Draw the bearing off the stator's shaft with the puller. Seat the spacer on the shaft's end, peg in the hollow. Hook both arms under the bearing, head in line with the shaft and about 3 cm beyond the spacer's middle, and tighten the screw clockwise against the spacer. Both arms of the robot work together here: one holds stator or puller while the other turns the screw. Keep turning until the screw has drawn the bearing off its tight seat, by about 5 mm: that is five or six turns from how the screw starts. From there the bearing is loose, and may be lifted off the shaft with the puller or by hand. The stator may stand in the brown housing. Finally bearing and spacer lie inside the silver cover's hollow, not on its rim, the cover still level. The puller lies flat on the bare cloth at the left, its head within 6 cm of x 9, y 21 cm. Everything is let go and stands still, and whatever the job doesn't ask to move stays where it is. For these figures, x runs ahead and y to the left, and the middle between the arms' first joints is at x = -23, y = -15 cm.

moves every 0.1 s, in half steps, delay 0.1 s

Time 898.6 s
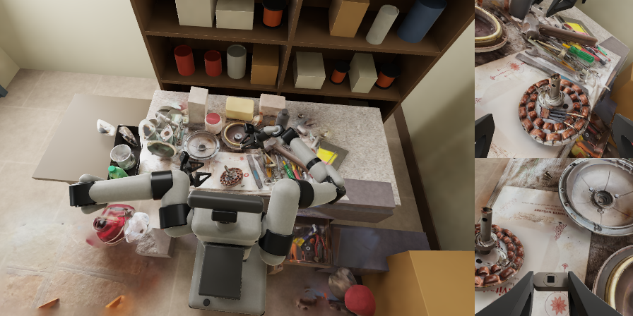C561 R506763404420557481482508598025e586715334 L470764376589524539546455423089e391685316

R453504439464490490490e481470528
R467502447469492490490e484474523
R478502459476494490490e486478519
R487504471482496491490e489482514
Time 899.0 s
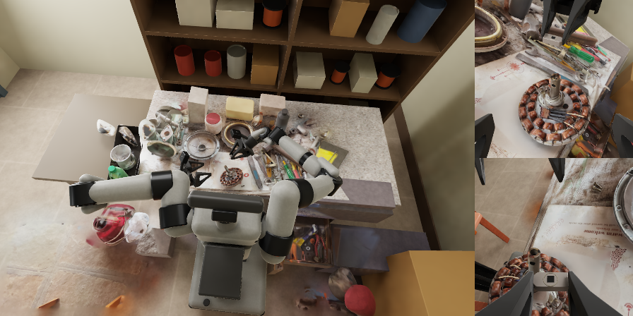C561 R496764391426554461475532591025e583710339 L470764376589524539546455423089e391685316

R495502485490498494490e492488509
R504502498495502497490e498494503
R507502504
R507504504
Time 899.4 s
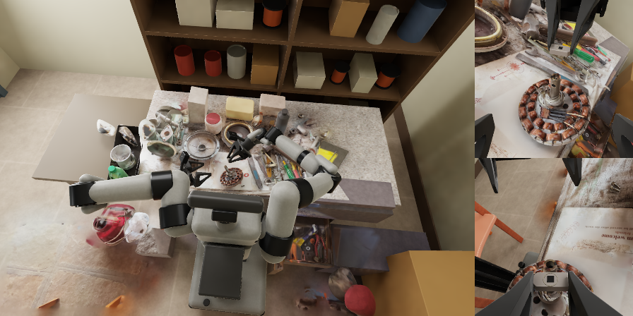C561 R493764387427553456474538589025e581708340 L470764376589524539546455423089e391685316

R507504504
R507504504
R507504504
R505502503
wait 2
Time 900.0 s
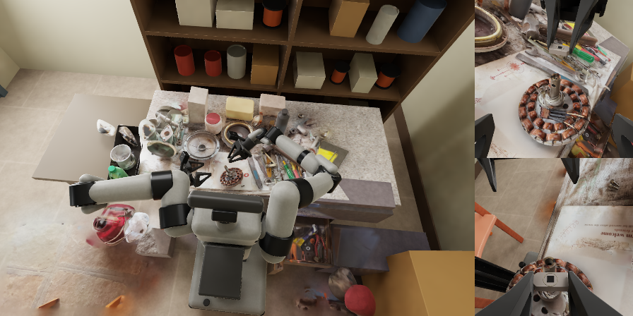C561 R494764388427553456475539589025e581708340 L470764376589524539546455423089e391685316

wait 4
R487502494
R476502490
R476500490
R476496490
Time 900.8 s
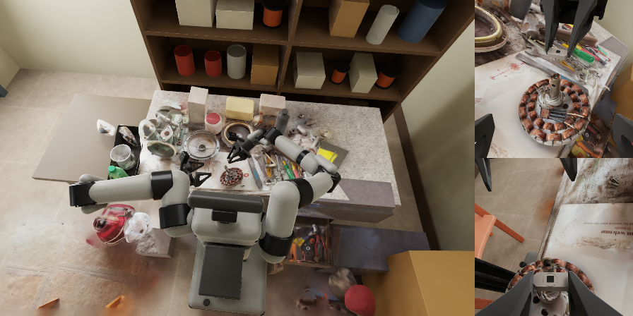C561 R493765387428554457477540589025e581708341 L470764376589524539546455423089e391685316

R480498490
R480500490
R480500490
R482498491
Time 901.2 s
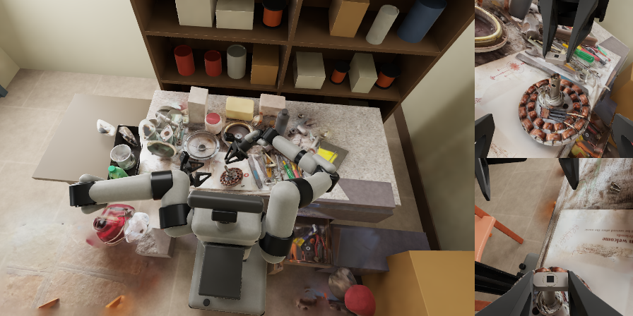C561 R490765386428554457476540589025e580709341 L470764376589524539546455423089e391685316

R487502490
R492508490
R494506491
R494502494
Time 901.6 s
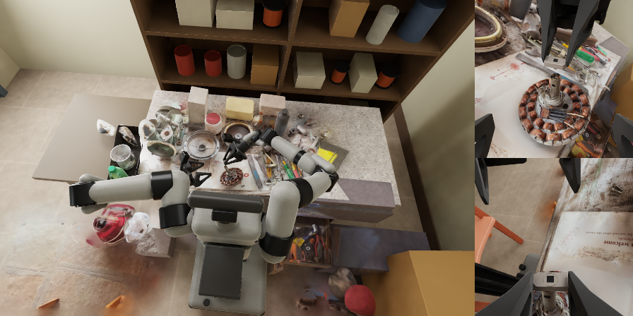C561 R489766385428554457476540589025e580709341 L470764376589524539546455423089e391685316

R495500497
R495500497
R495500497
R495500497
hold
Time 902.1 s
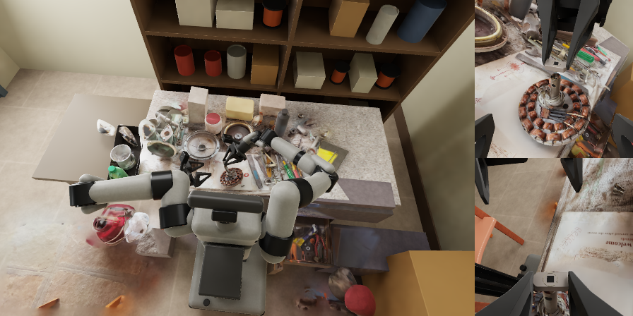C561 R488766385428553456476540588025e580710341 L470764376589524539546455423089e391685316

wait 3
R498500499
R495500497
R497500498
hold
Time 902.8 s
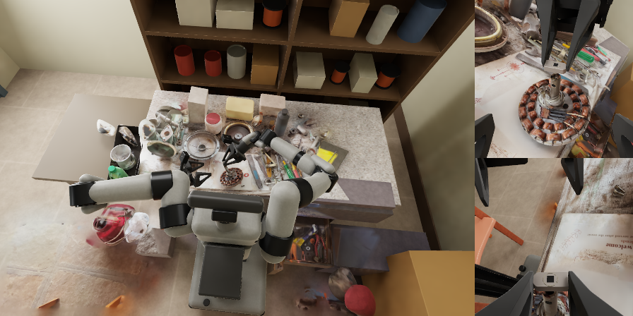C561 R488766384428553456476540589025e580710341 L470764376589524539546455423089e391685316

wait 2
R501502498
R502504497
R502506497
R502506497
R504506498
R504506498
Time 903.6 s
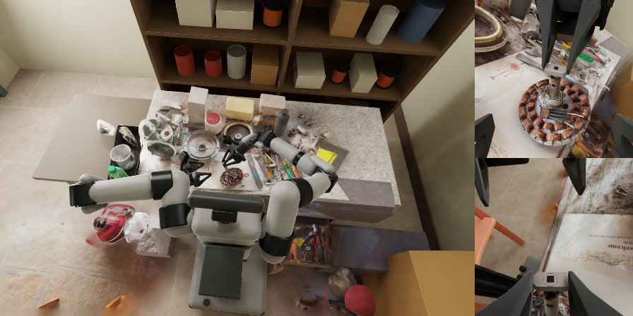C561 R487767384428553456475540588025e580711341 L470764376589524539546455423089e391685316

R502508497
R504508498
R505506499
R505506499
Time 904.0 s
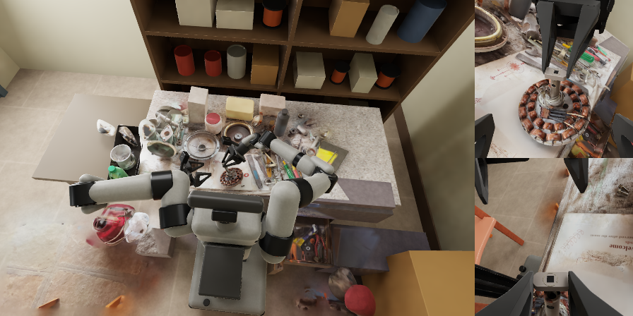C561 R487768383427553456475539588025e580711341 L470764376589524539546455423089e391685316

R505508499
R505510499
R508512498
R508514498
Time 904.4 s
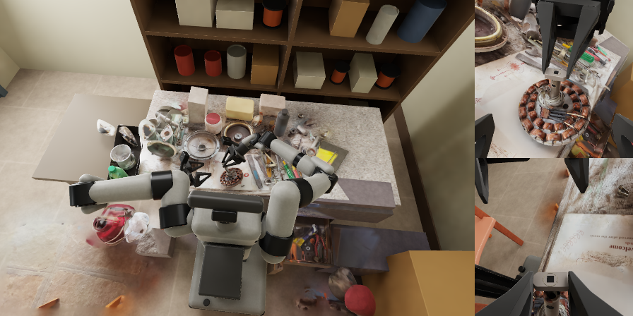C561 R487768383427553456474539589025e580711341 L470764376589524539546455423089e391685316

R508512498
R500500500500500500490
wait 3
R502500501
R502496504
R504496505
R506496506
R506496506
R504496505
R503494507
R504494505
R504496505
R504496505
R502496504
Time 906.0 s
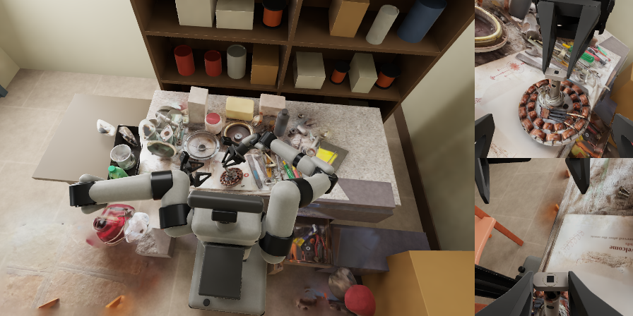C561 R487767383427552456474539589025e580711341 L470764376589524539546455423089e391685316

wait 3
R504500505
R508498507
R504498505
hold
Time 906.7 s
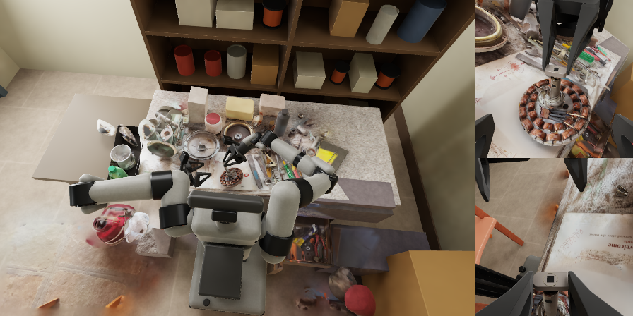C561 R488767384427552456474539588025e580711341 L470764376589524539546455423089e391685316

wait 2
R502500501
R503502499
R503504499
R503506499
R502508497
R502508497
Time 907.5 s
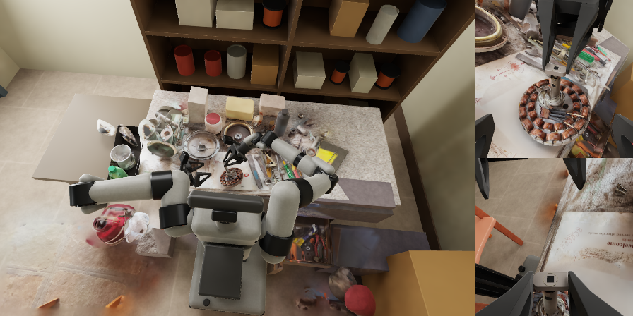C561 R489767384427552456474539589025e580711340 L470764376589524539546455423089e391685316

R503510495
R505512496
R505512496
R503512495
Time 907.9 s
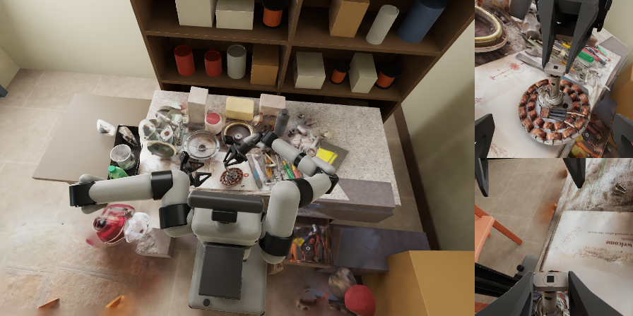C561 R489768384427553456474538589025e580711340 L470764376589524539546455423089e391685316

R501510494
R500510496
R500508496
R500508496
R499506495
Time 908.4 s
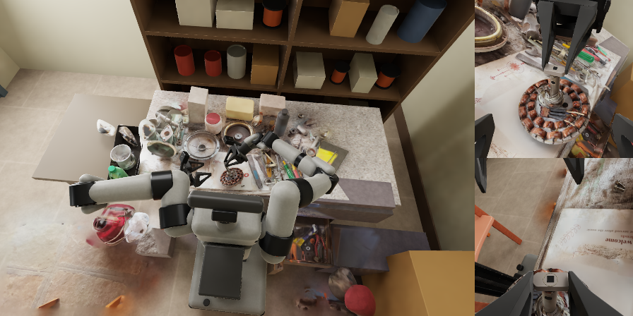C561 R490768384427553457474538589025e580711340 L470764376589524539546455423089e391685316

R499506495
R499504497
R499504497
R499504497
R499504497
R500500500
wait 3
R502500501500500500517
R502500501500500500517
R500500500500500500516
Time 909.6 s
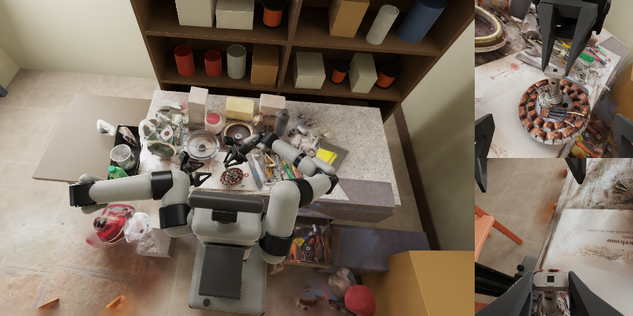C561 R489769384427552456474538589032e580712340 L470764376589524539546455423089e391685316

R497496501
R497496501
R499496502
hold
R510482511
R523470521
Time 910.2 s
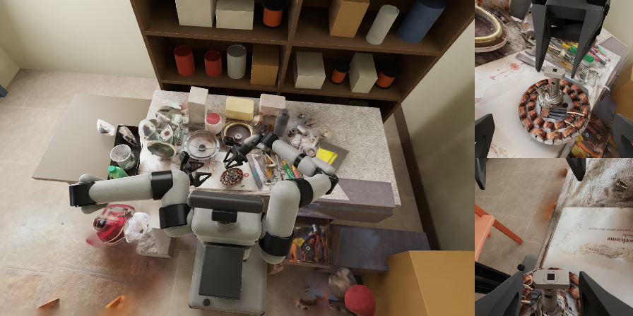C561 R490769384427552456474539588041e580711340 L470764376589524539546455423089e391685316

R534466528
R541466532
R540482522513488498500
R537492516521476496500
